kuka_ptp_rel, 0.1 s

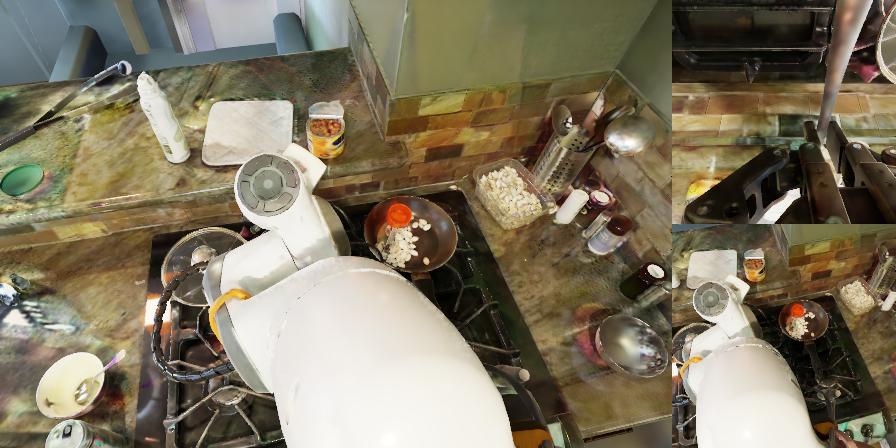R joints 15 0 -9 -133 -15 166 19, 633 70 204, 54 0 -84, -1 100 0, 13. Camera 155 50 814, 58 -10 -81, -18 -98 0

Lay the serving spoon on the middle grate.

PTP_REL {A1 -0.31, A2 -0.15, A3 -0.44, A4 -1.52, A5 -0.01, A6 1.47, A7 -0.57}
GRIP(0.2)
